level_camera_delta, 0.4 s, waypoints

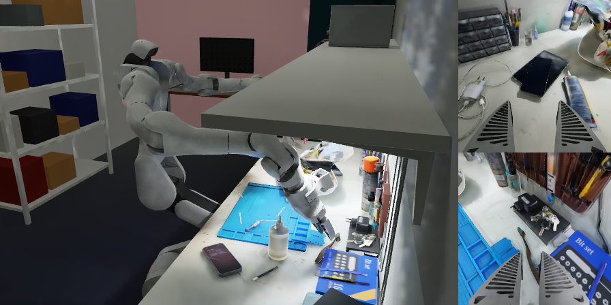R 296 635 1026, 49 82 29, 50 1 -87, 35. L 356 621 1868, 46 73 -50, -74 0 -67, 91. Base. Camera 709, 0 34 94, 100 0 0

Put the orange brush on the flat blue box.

R515523521500464498501 L500500500500500500501 B500500500
